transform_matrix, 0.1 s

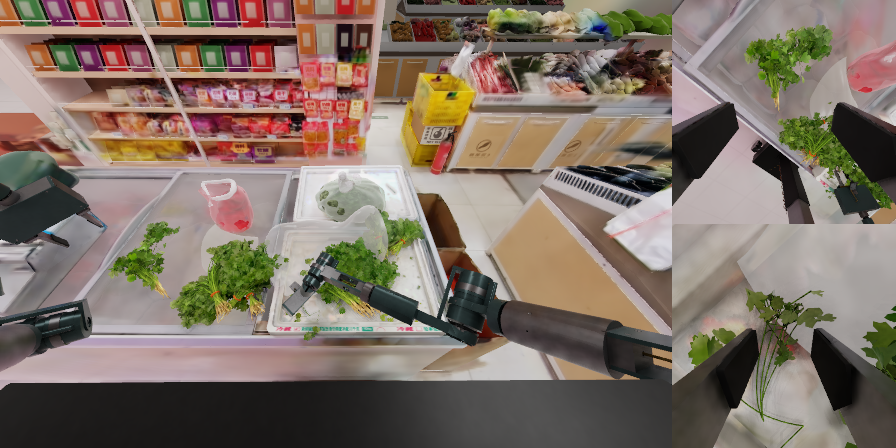R 459 124 21, 26 22 -94, 74 -67 5, 42. L 505 689 345, 22 3 -97, 70 -70 14, 76. Base. Camera 109 2 824, 66 -1 -75, -1 -100 0
right matrix: 0.615 0.744 0.260 0.459 0.713 -0.666 0.220 0.124 0.337 0.050 -0.940 0.021; gripper: 0.042
left matrix: 0.681 0.697 0.224 0.505 0.711 -0.703 0.027 0.689 0.176 0.141 -0.974 0.345; gripper: 0.076
base: 0.000 0.000 0.000

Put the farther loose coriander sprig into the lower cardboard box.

right matrix: 0.614 0.745 0.261 0.459 0.714 -0.665 0.219 0.124 0.337 0.052 -0.940 0.021; gripper: 0.039
left matrix: 0.680 0.698 0.225 0.505 0.711 -0.702 0.027 0.689 0.177 0.141 -0.974 0.345; gripper: 0.077
